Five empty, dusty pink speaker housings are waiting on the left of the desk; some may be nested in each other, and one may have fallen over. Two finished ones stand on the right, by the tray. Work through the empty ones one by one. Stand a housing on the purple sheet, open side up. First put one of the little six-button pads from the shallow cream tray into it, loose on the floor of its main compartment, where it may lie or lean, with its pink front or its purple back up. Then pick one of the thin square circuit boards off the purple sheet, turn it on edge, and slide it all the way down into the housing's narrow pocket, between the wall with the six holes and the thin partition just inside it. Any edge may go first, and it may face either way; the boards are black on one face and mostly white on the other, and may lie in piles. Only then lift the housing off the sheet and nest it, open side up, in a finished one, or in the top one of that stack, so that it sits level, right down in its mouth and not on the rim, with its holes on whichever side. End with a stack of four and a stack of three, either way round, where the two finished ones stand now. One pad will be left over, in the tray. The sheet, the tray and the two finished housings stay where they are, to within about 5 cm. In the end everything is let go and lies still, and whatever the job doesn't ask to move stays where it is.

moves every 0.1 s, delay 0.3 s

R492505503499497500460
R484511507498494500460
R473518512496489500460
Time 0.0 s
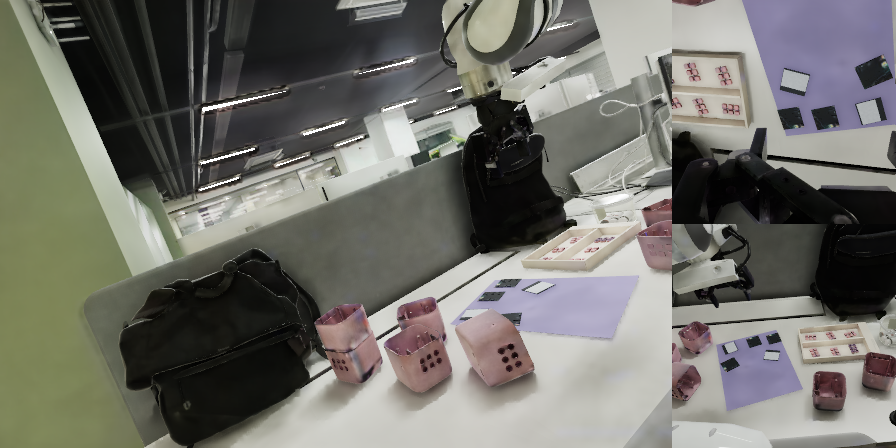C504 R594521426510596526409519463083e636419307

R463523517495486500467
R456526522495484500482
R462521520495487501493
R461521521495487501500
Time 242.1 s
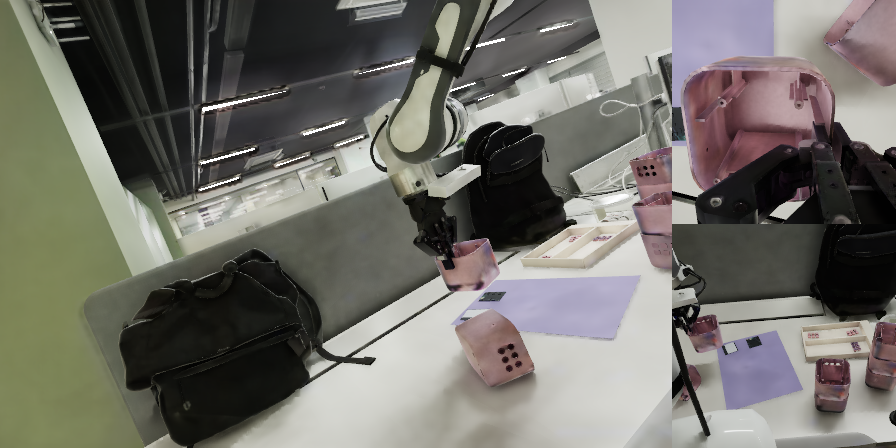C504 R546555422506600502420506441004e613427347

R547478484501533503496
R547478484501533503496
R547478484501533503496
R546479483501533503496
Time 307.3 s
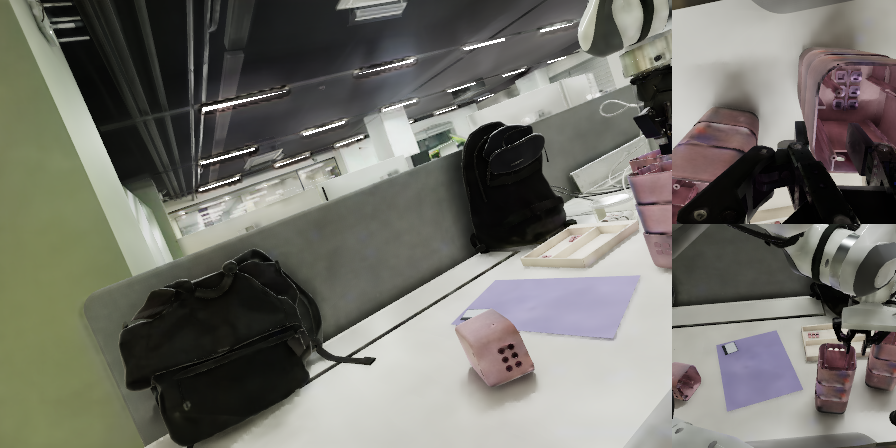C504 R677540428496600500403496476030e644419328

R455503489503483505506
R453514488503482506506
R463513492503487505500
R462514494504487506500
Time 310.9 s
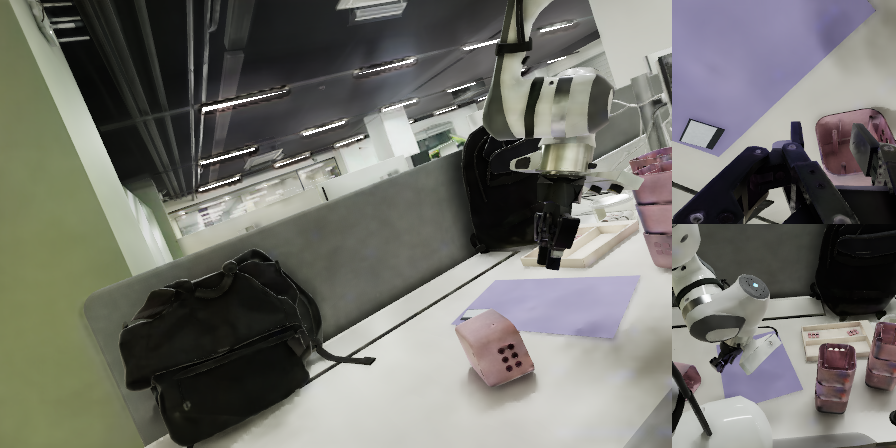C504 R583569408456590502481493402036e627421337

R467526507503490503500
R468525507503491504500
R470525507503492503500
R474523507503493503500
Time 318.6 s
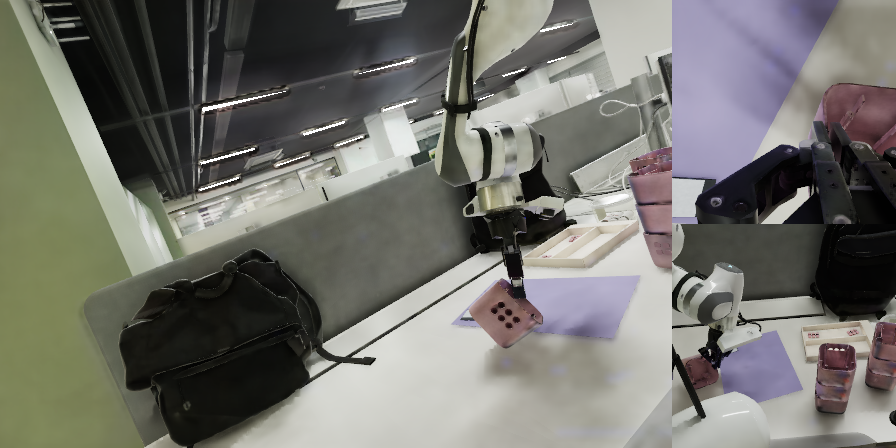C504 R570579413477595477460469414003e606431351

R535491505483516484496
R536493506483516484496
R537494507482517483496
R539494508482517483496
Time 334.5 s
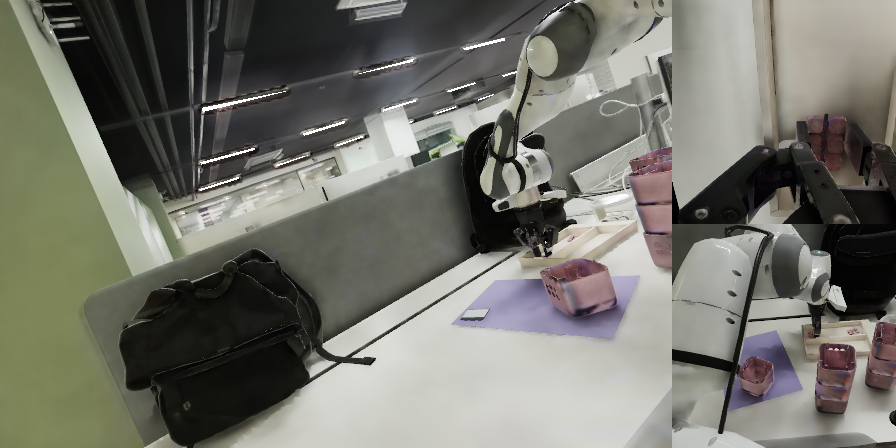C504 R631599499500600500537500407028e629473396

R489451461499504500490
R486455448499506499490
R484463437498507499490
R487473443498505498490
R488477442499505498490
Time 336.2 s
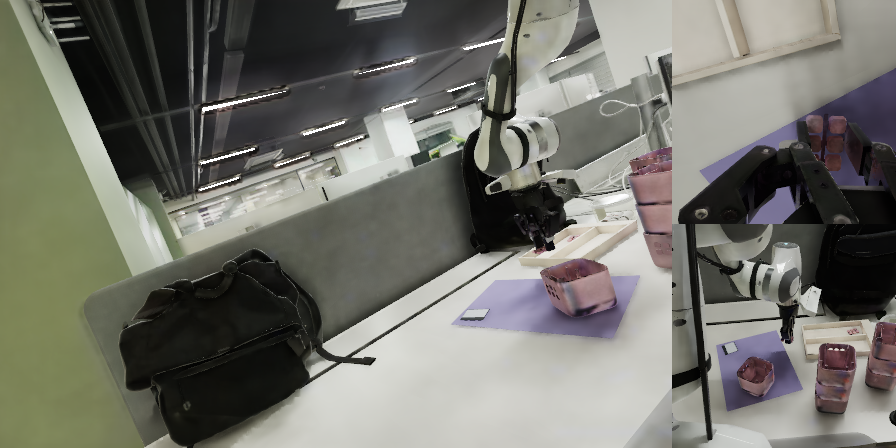C504 R615580463499600499514500401028e623440373

R495476445501505498490
R494476442500506498490
R496478449501504498490
R495478448501504499490
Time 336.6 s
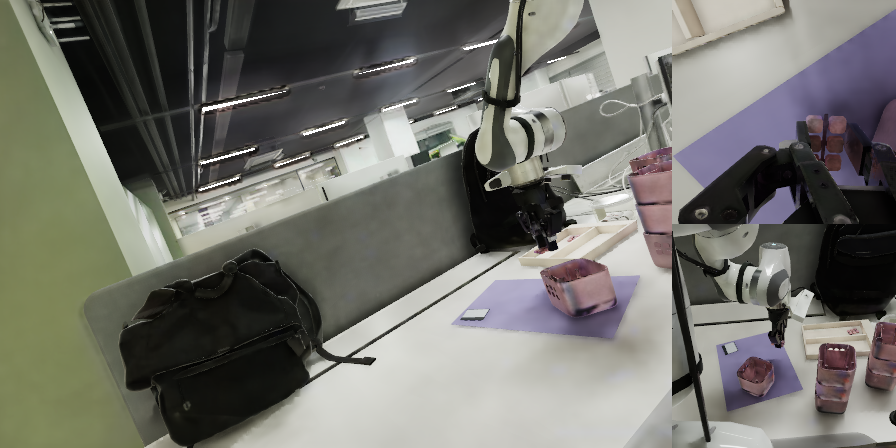C504 R611576452499600499507499400028e623434364

R494478446501505499490
R493477442501506499490
R494479449501505499490
R495494452501504499490
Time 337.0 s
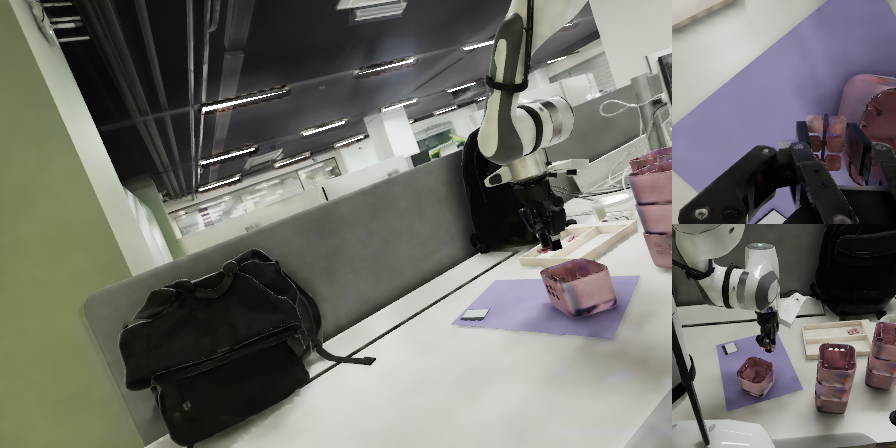C504 R608573441499600499500499400028e624428356

R496510455501503499490
R498517461
R499525470
R500528479
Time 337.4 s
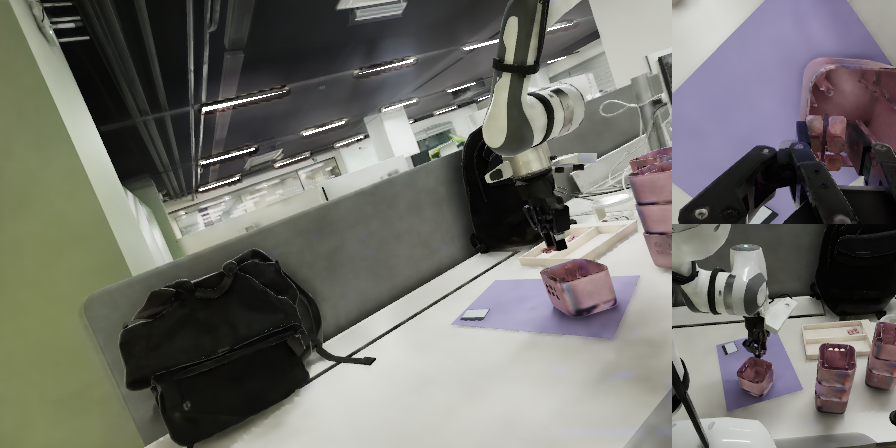C504 R604570430499600499493499400028e625425348

R501524487
R501525490
R501523491
R501521492
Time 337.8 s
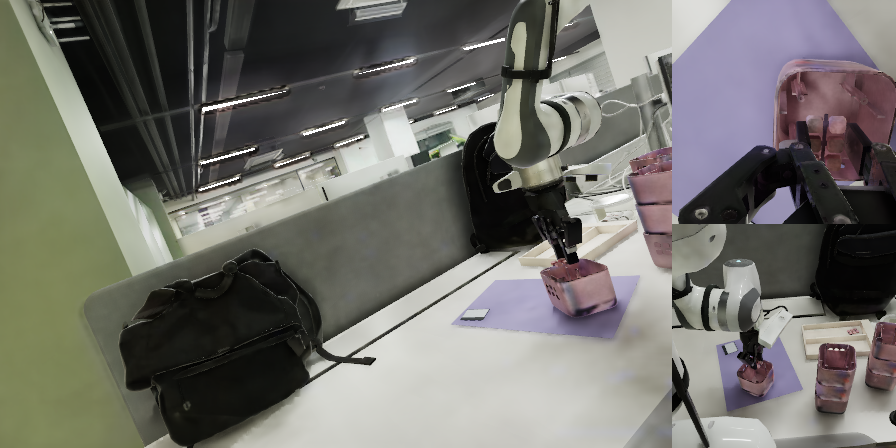C504 R604576423500600500492500400028e624425349

R501517493
R502514494
R502511496
R502510497
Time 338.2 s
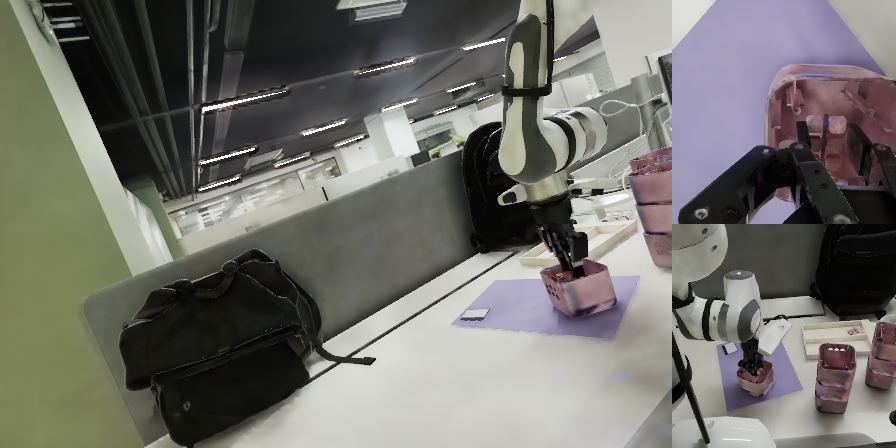C504 R603583422501600500491500400028e621428354

R502509497
R502510497
R502508497
R502505497
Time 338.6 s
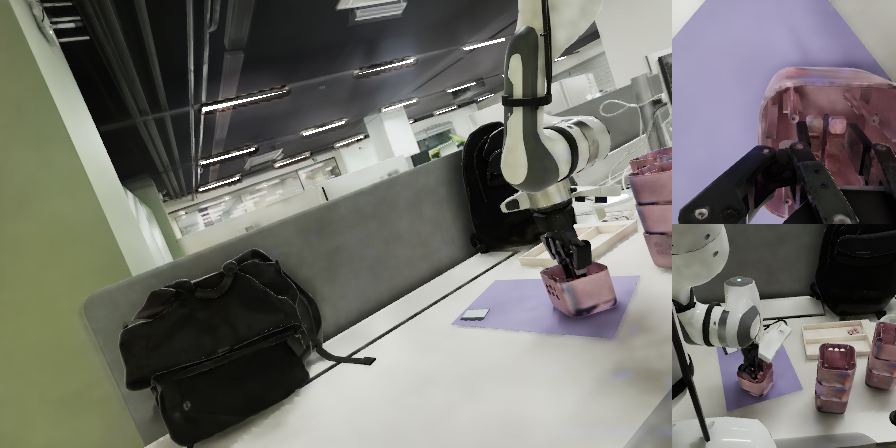C504 R603587422501600500491500400028e620430357

R502502497
R502500497
R502499497
R502499497
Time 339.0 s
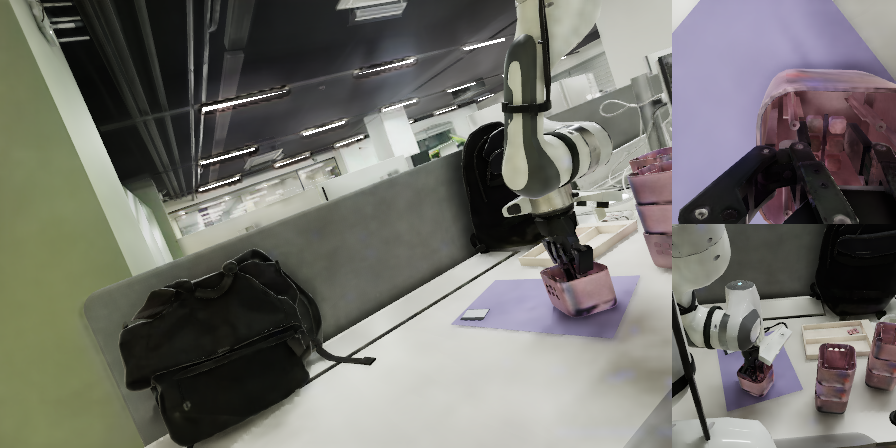C504 R604589422501600500491500400028e619431359

R501499496
R501499496
R501499496
R501499496
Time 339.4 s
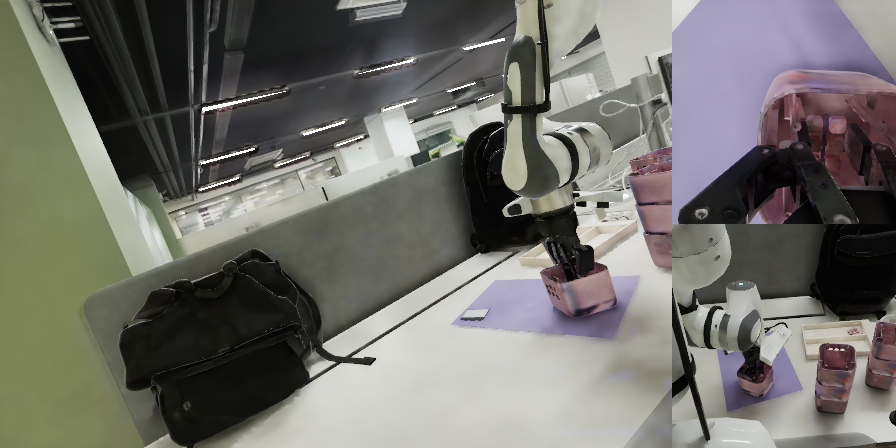C504 R604590422500600500492500400028e619431359

R501499497
R501498497
R500498498
R500498499
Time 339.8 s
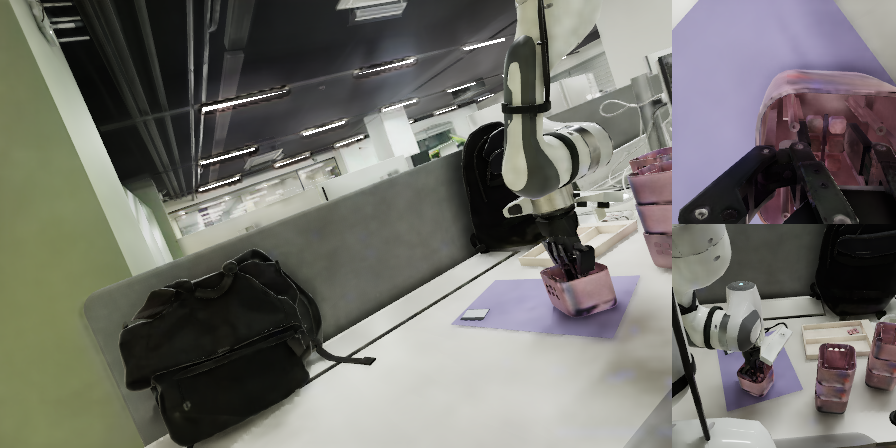C504 R604590421500600500493500400028e619431359

R500497500
R500497500
R500497500
R500497500
R500497500
R500498499
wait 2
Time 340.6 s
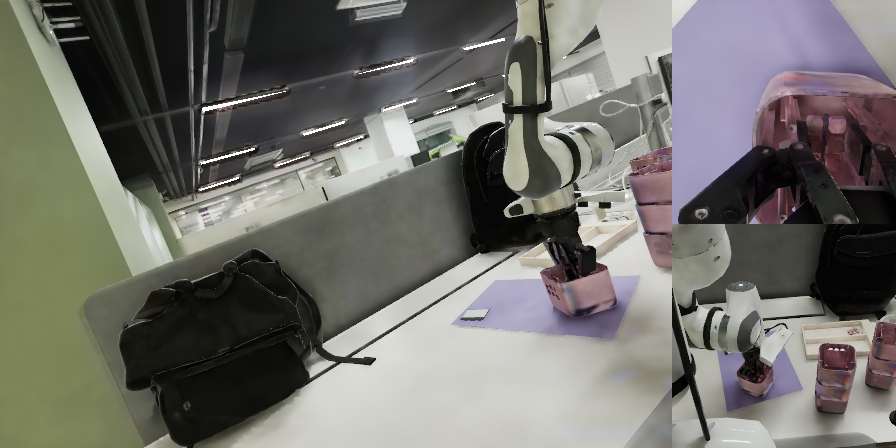C504 R604590421500600500493500400028e619431359

hold
hold
hold
hold
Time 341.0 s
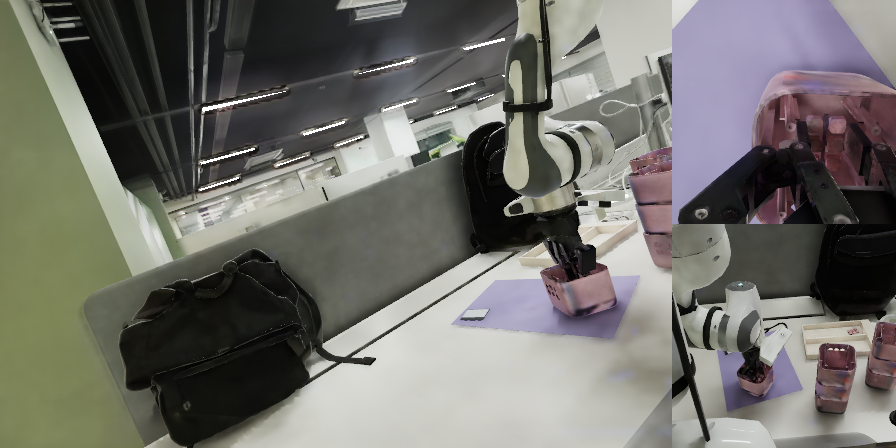C504 R604589421500600500493500400028e620431359

R500500500500501500514
R500500500500501500507
R500500500500501500507
hold
hold
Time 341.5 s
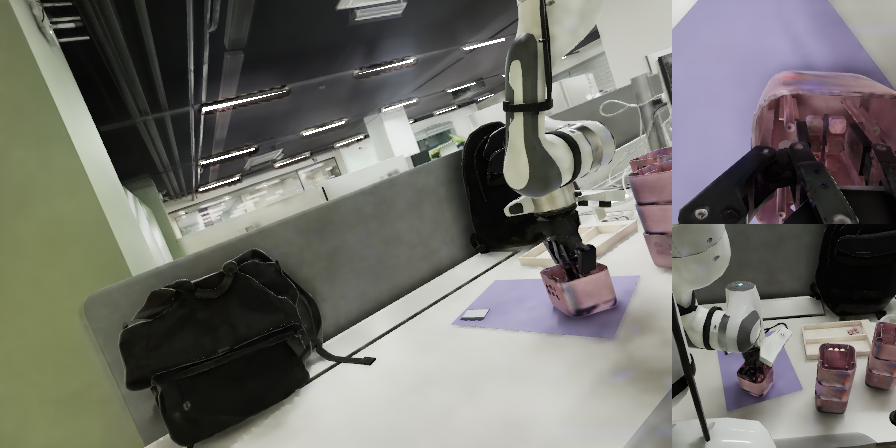C504 R604589421500600500493500400030e620431359

hold
hold
hold
hold
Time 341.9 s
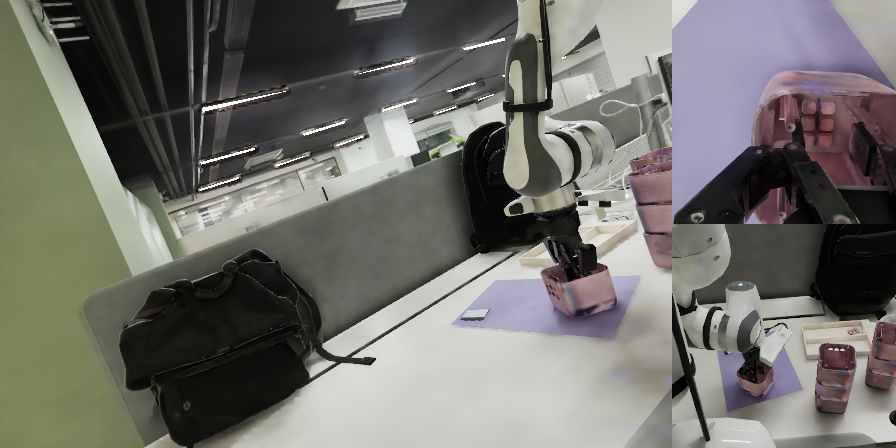C504 R604589421500600500492500400035e620431359

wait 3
R500493500
R500485500
R500475500
R501467499
R502461499
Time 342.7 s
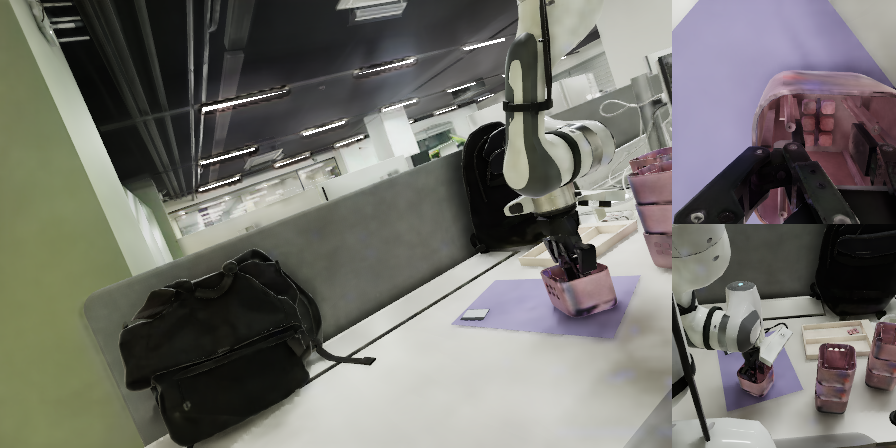C504 R604589421500600500492500400035e620430358

R502459498
R490464504500504499500
R478471511500508498500
R477481513500508498500
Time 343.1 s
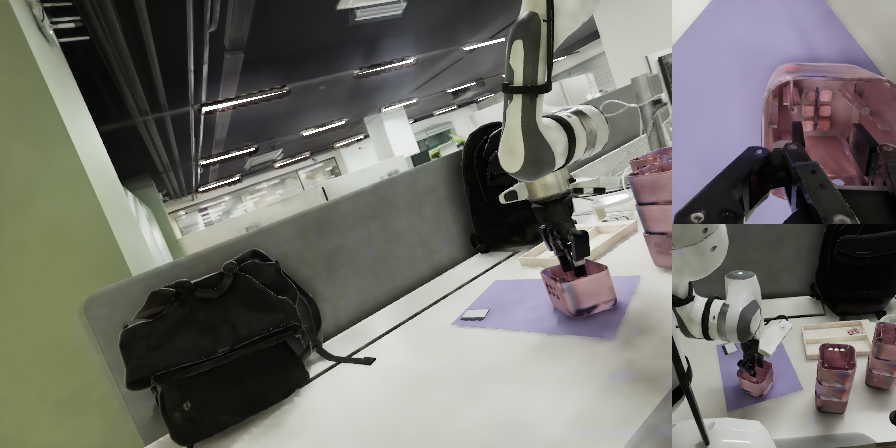C504 R604581422499600500491499400035e623427352

R471496520500510498531
R468509526500512498531
R465517531500514497531
R471521528499510497519
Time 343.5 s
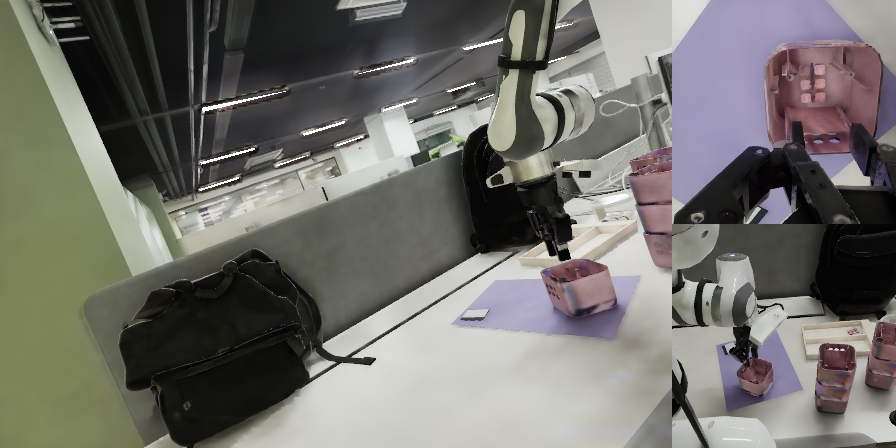C504 R598571423498600500482500402035e625424345

R468526530499510497508
R465528532498512497500
R460529535499514497500
R466525530499511498500
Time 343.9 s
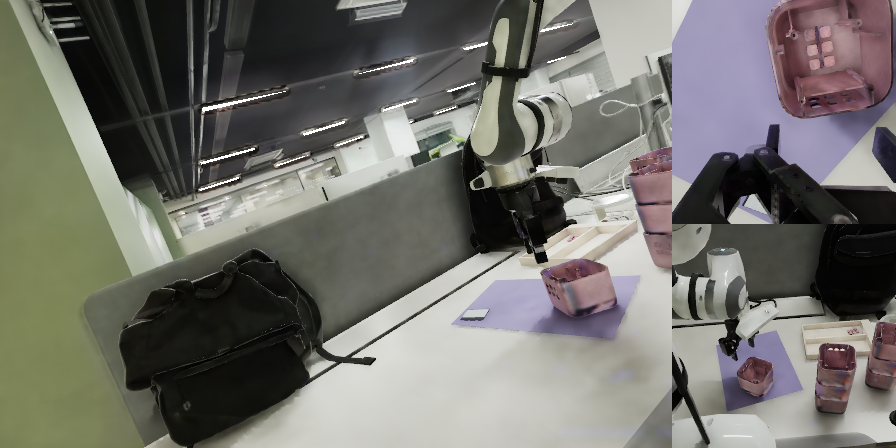C504 R590571427498600501469500405066e621425348

R465526530499511498500
R464527530499513498500
R460528533499515498500
R466525528499511499500
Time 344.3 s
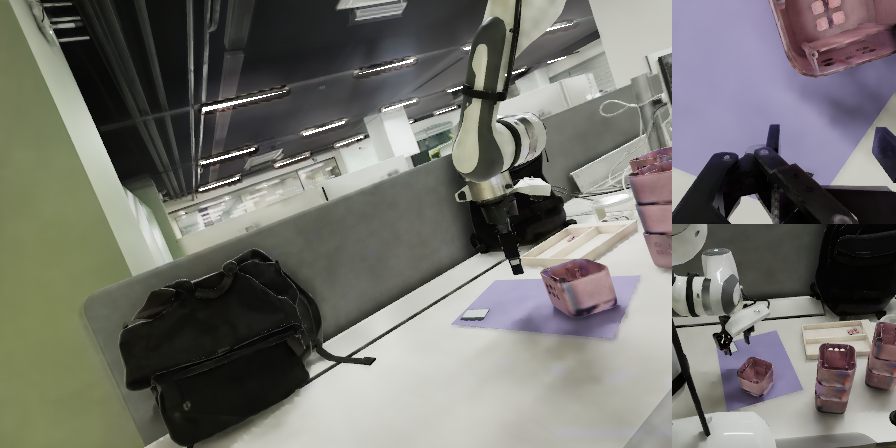C504 R581575434499600501456500410066e615430355

R467527528499511499500
R470528526499510498500
R472527525499510498500
R474526524499509498500
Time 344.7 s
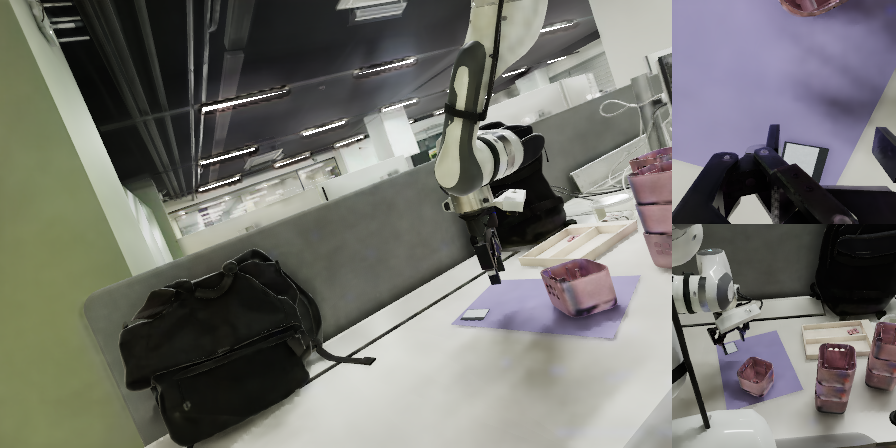C504 R571579440499600501444500417066e610435361

R477524522499507498500
R483522519499505498500
R488522516500503498500
R493522513500502498500
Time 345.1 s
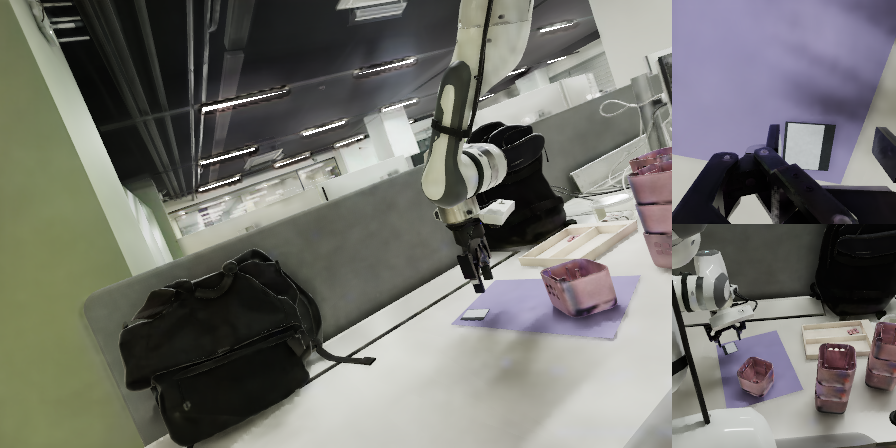C504 R564582444498600500436499423066e605440365

R495523510
R495524510
R495524510
R494524510
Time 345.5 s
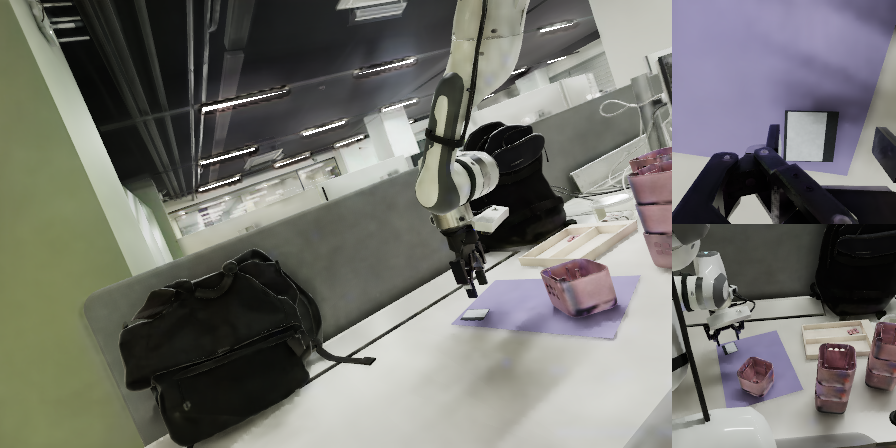C504 R561585446498600499433499426066e603443367

R494521510
R495519510
R495516510
R495515509
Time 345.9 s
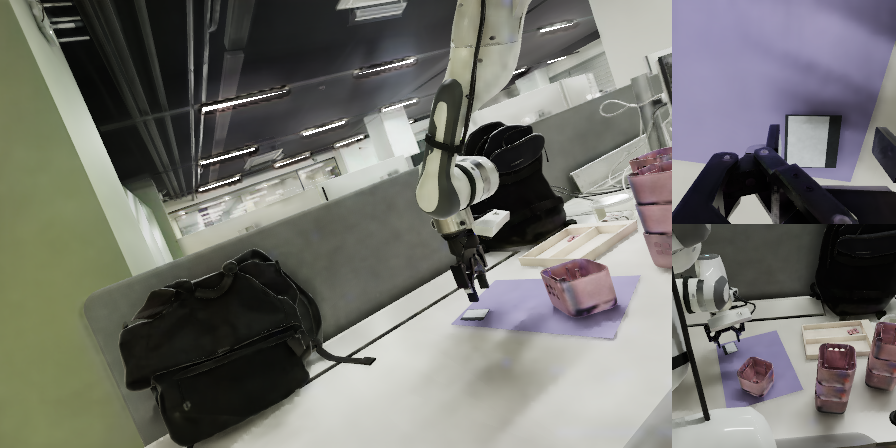C504 R561587447499600499433498426066e602445368

R495514509
R495515509
R496514508
R498512506
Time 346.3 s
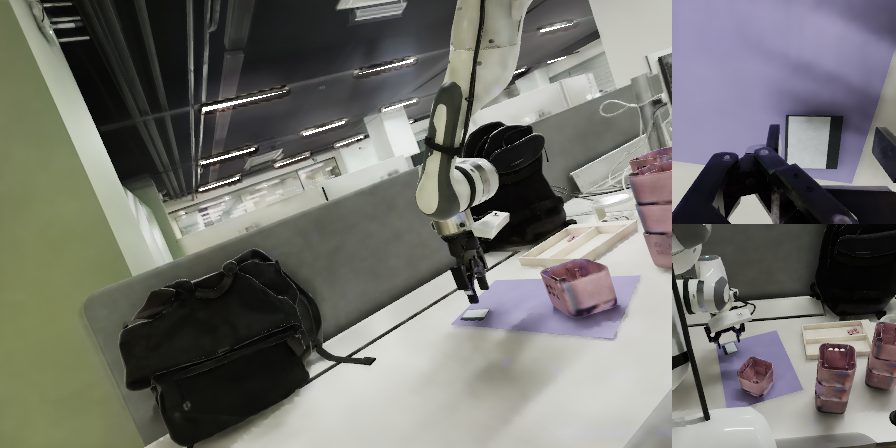C504 R561588447499600499433498426066e601446369

R499507504
R500502502
R501497500
R502495499
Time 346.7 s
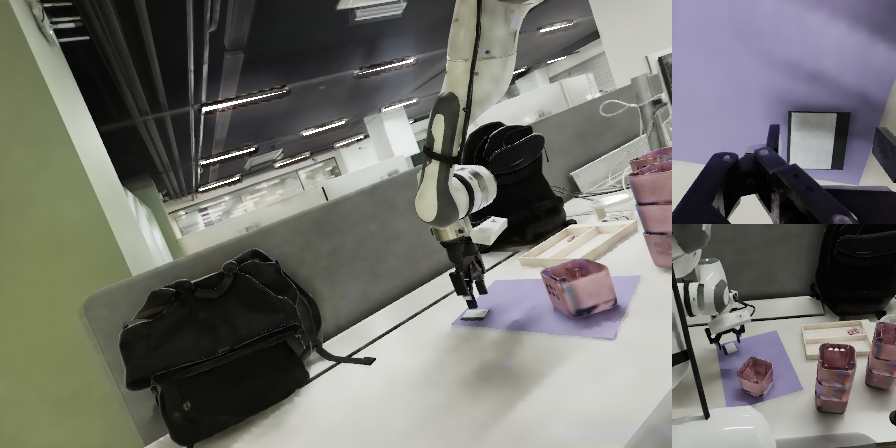C504 R560592449500600500433500426066e599449370

R502495498
R502496497
R501496496
R501496496
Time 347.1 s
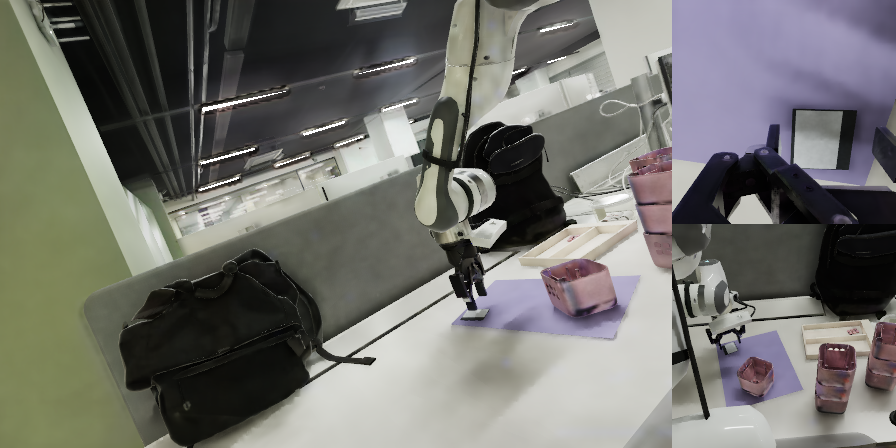C504 R560593450500600500433500426066e599450371

R501496496
R501496496
R502498496
R502499495
R502500495
R501500496
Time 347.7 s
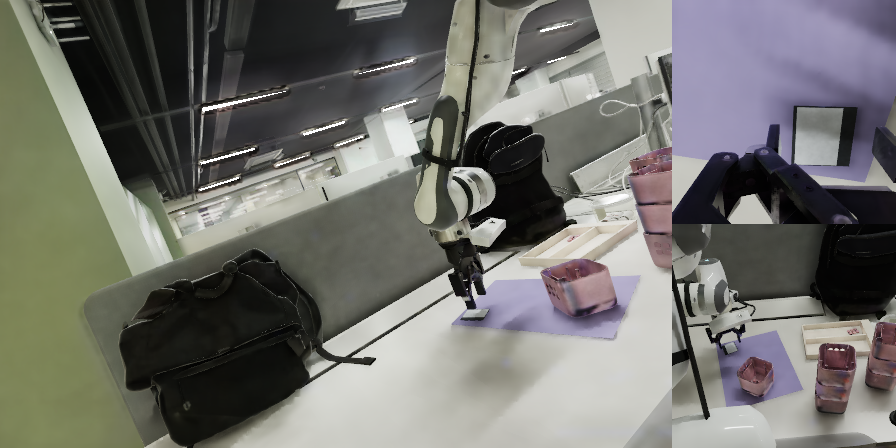C504 R559592450500600500433500426066e599450371

R500500498
hold
hold
hold
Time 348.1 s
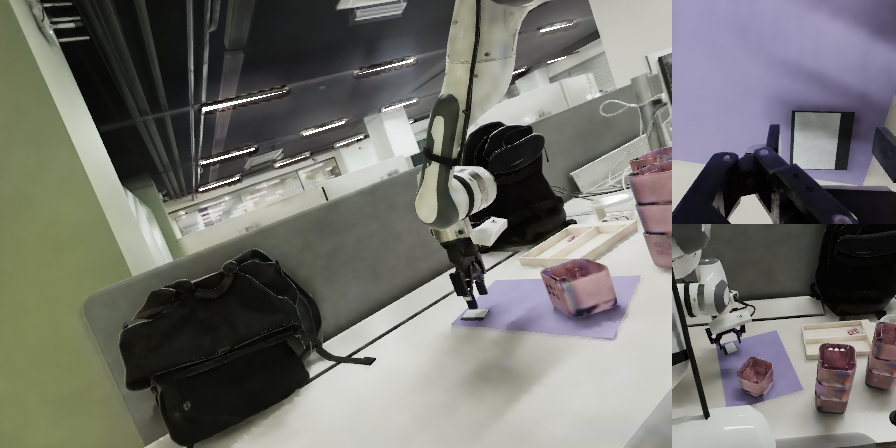C504 R560592449500600500433500426066e599449370

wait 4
R500505502
R499510502
R499515502
R499520503
R499523503
R499525505
R499524506
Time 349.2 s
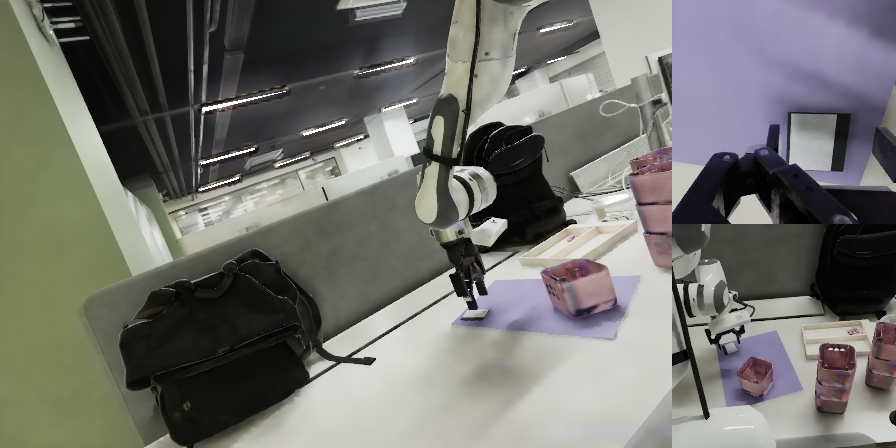C504 R560592448500600499433500426066e599449370

R498523507
R498520507
R498518506
R498515507
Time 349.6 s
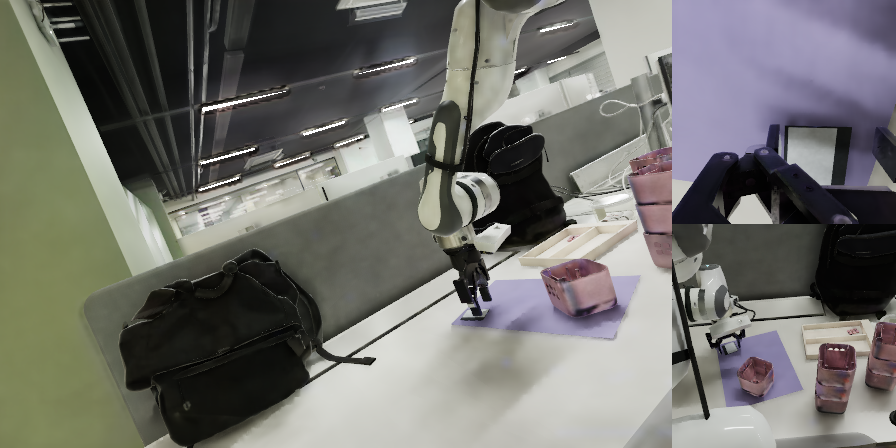C504 R560596447501600498433499426066e598451372

R498512507
R498510507
R497510507
R497510507
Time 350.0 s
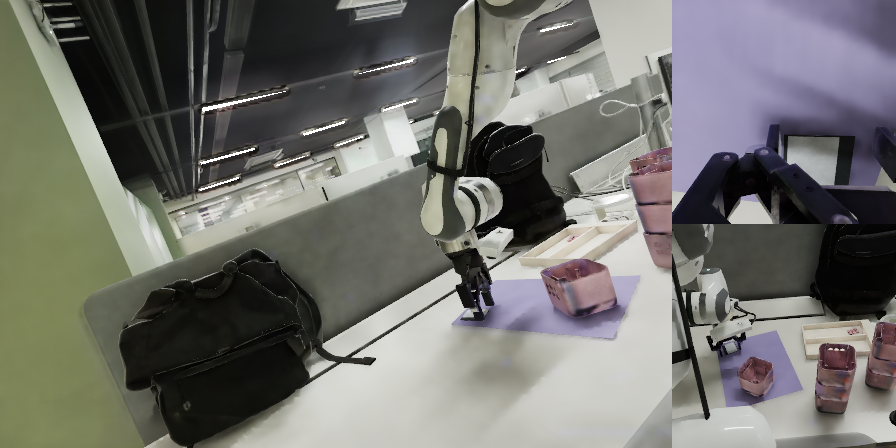C504 R561599446501600498433499426066e598452372

R497510507
R498509507
R498507506
R498504505
R498501503500500500493
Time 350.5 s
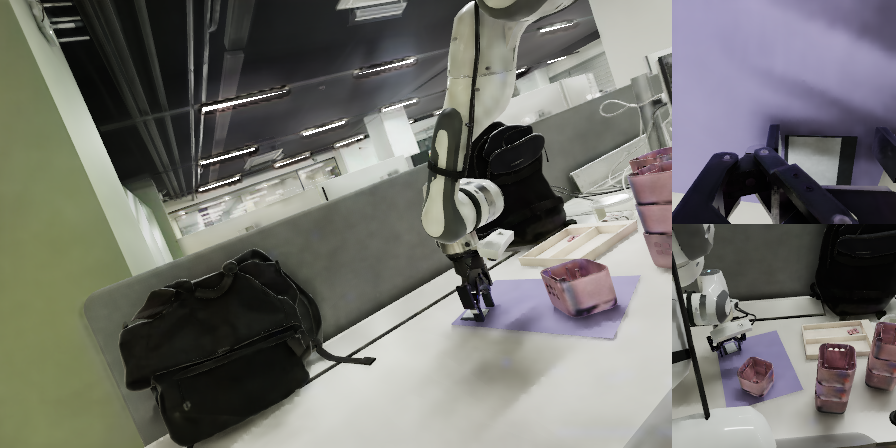C504 R561600447501600499433500426066e598453373

R500501500500500500493
R501501499500500500490
R503503497
R504503496500500500494
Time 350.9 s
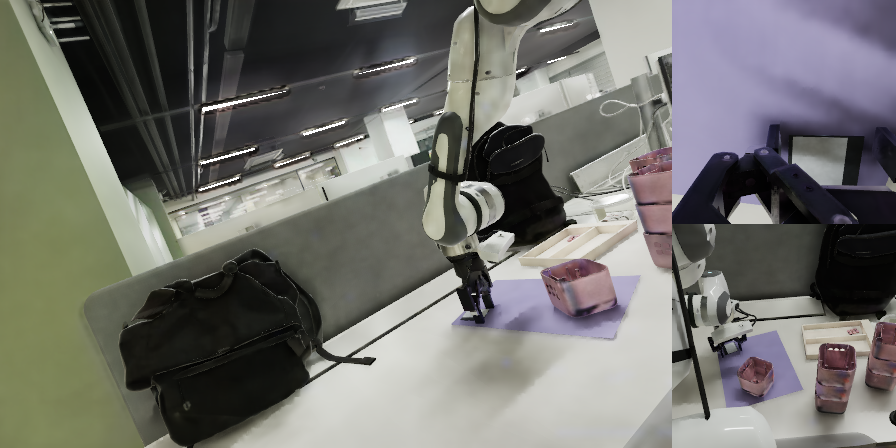C504 R560601448500600500432500426063e597454374

R504504495
R504504495500500499492
R505505494499499499494
R505505494499499499460
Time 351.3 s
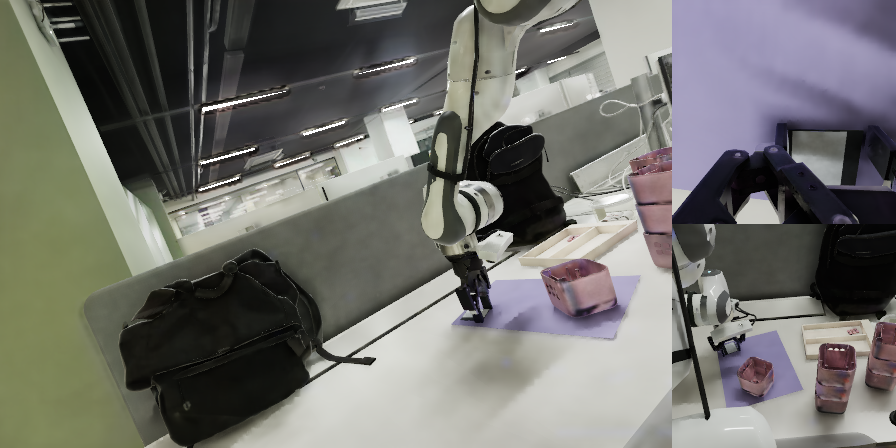C504 R560600448500600500432500426055e597454374

R505505494499499499460
R505496494499499499460
R505486494
R510473490497497493490
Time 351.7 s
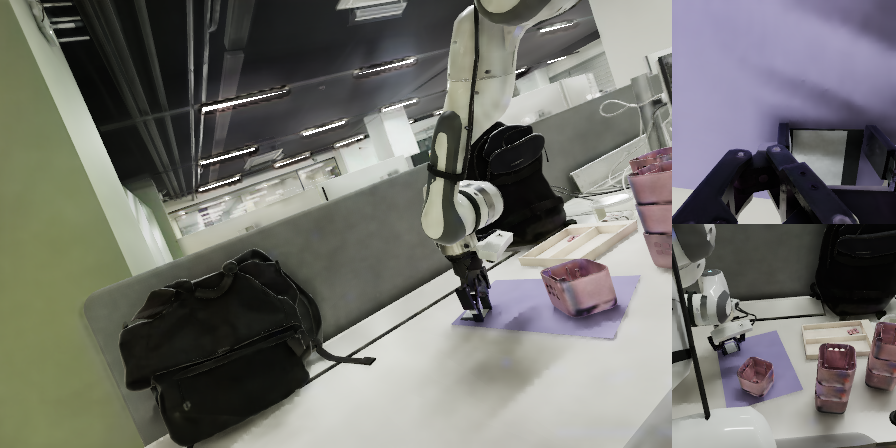C504 R560600448499600500432500426053e598454374

R515459486494495487490
R520453483492493480490
R522453482492492476490
R523458482492492474490
R525464482492492473490
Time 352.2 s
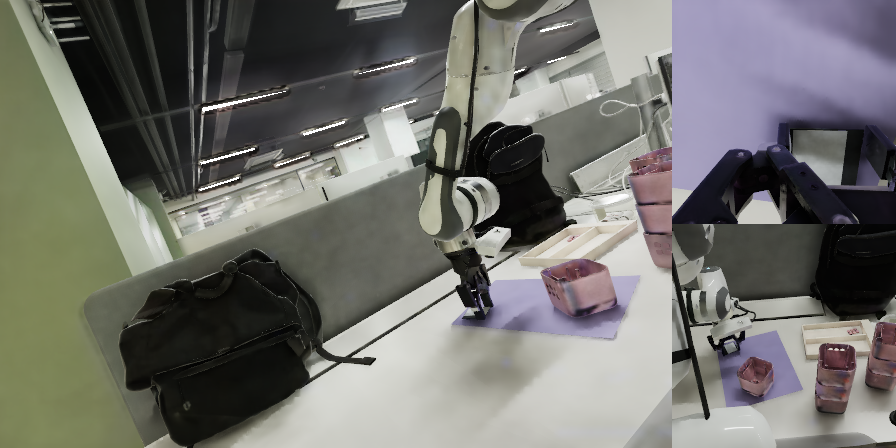C504 R561597447505600496435500424053e597452372

R527467485492492473490
R528468488492492473490
R528470490493491472490
R528472492493491472490
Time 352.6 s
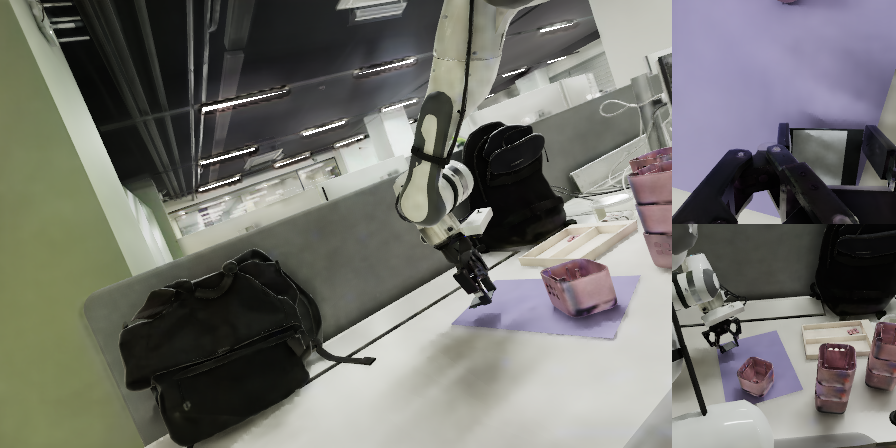C504 R566587440527595486442505418053e595450367

R527473493494491471490
R526473494494491471490
R526471495494490471490
R525470496493490471490
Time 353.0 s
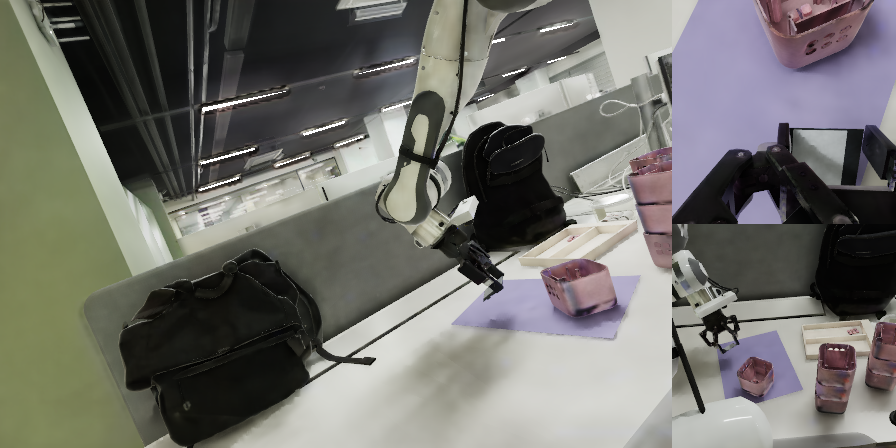C504 R572579435550584480451508413053e591452366

R525468497493489471490
R525467497492489471490
R524466497492489472490
R524465497493489472490
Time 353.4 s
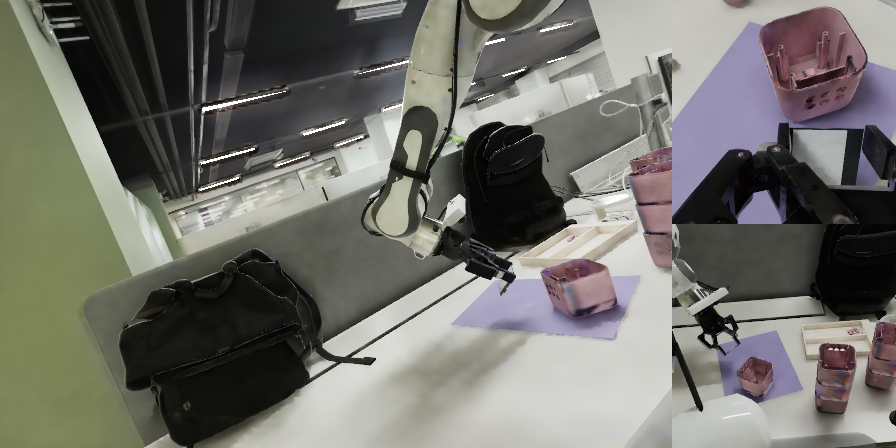C504 R578573430571567477461510408053e585457365

R523464497493488472490
R523462497493488471490
R522462496492488471490
R521461496492488471490
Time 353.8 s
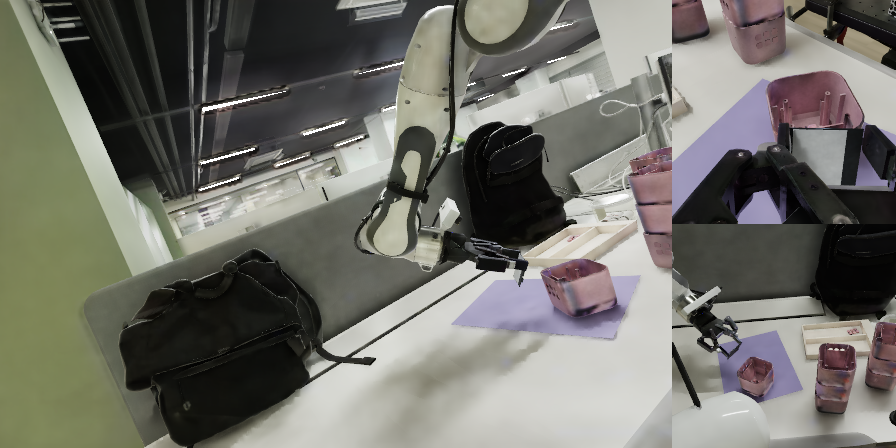C504 R584567426587545478472507404053e580463365

R518474498494489474490
R516484499495491477490
R514492501497492480490
R511491504499493485490
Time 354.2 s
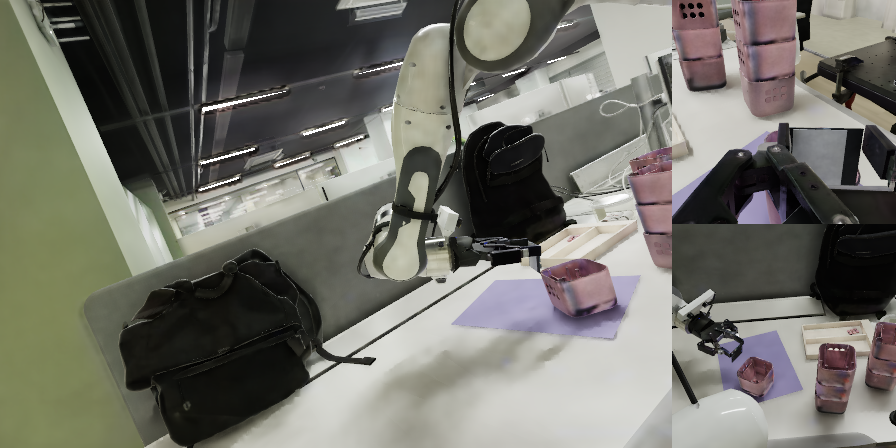C504 R590561422597520484483502401053e576468363

R507490507500495489490
R503488508502496493490
R501487509502496494490
R500488510503496495490
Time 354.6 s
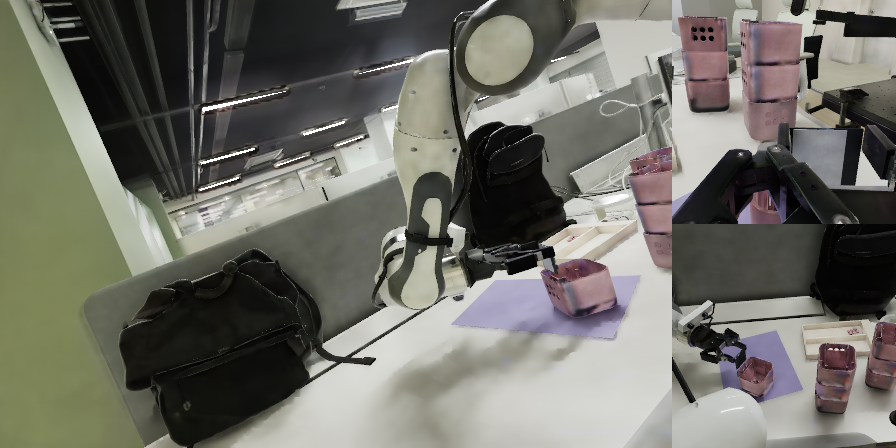C504 R594564419599505488488498401053e572474362

R500490510503496495490
R500492510503496495490
R500491510503496495490
R499489510503496495490
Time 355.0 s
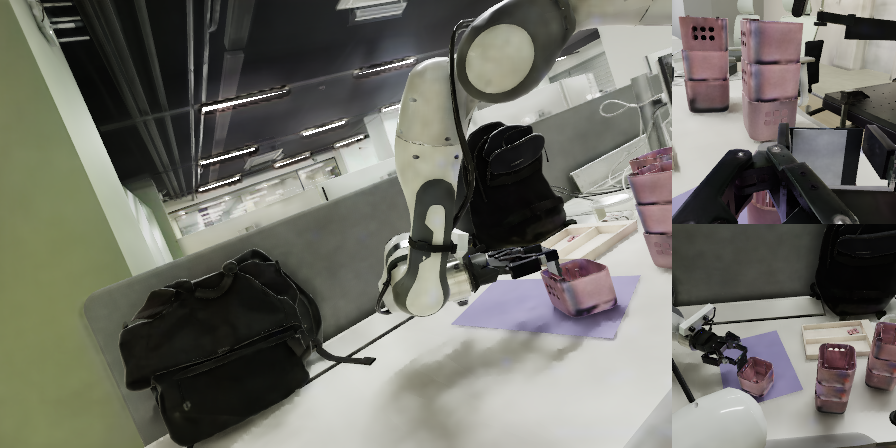C504 R594566419599504488489497401053e572476362

R499487510503497496490
R499486510503497496490
R499484509503497496490
R500484509503497496490
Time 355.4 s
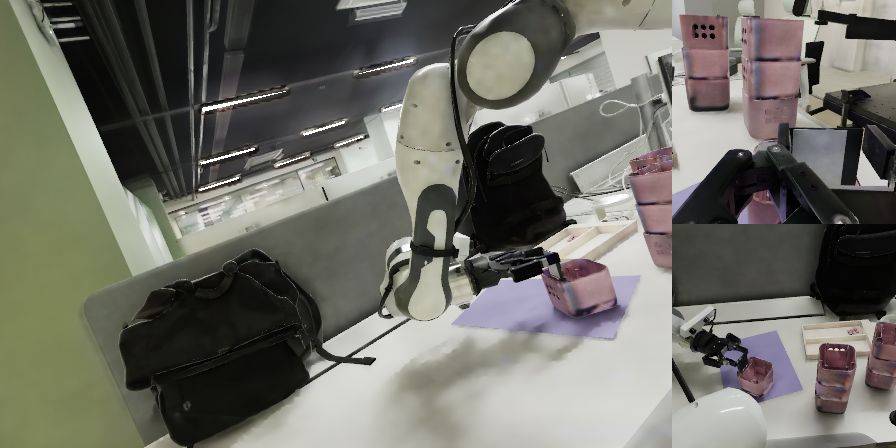C504 R594567419599503489489497401053e571478362

R500485507503497496490
R500489504502498497490
R500493501
R500496500
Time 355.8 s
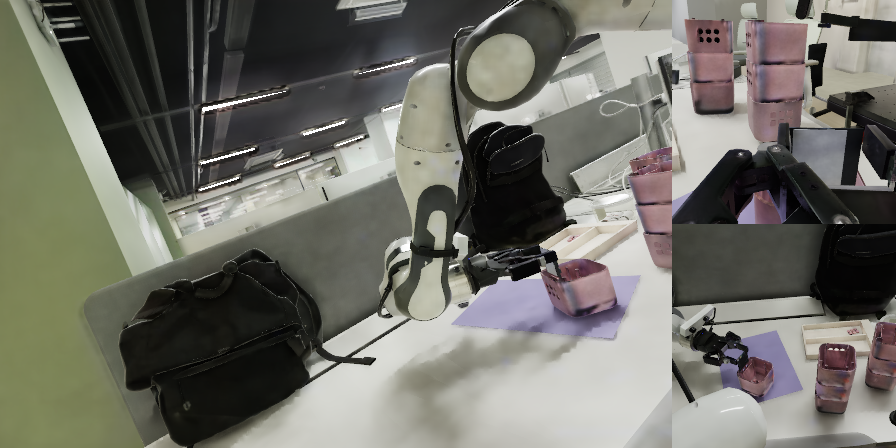C504 R594566421599502490490499401053e571478362

hold
hold
hold
hold
